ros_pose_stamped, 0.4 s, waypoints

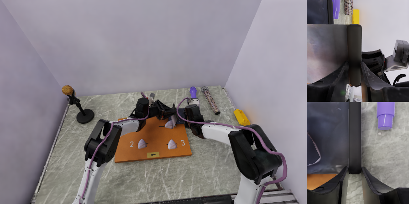R 463 -195 50, 78 -8 -62, -5 -100 7, 20. L 491 -94 113, 43 -89 -19, 3 -19 98, 20. Camera -52 11 808, 67 0 -75, -3 -100 -3
right_pose: {position: {x: 0.4627, y: -0.1946, z: 0.0499}, orientation: {x: 0.899, y: -0.006, z: 0.436, w: 0.042}}
right_gripper: {position: 0.0199}
left_pose: {position: {x: 0.4907, y: -0.0940, z: 0.1128}, orientation: {x: 0.755, y: 0.148, z: 0.160, w: 0.618}}
left_gripper: {position: 0.0196}

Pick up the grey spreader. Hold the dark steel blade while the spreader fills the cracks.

right_pose: {position: {x: 0.4634, y: -0.1979, z: 0.0503}, orientation: {x: 0.898, y: -0.007, z: 0.438, w: 0.048}}
right_gripper: {position: 0.0000}
left_pose: {position: {x: 0.4733, y: -0.0560, z: 0.0994}, orientation: {x: 0.765, y: 0.098, z: 0.119, w: 0.625}}
left_gripper: {position: 0.0000}
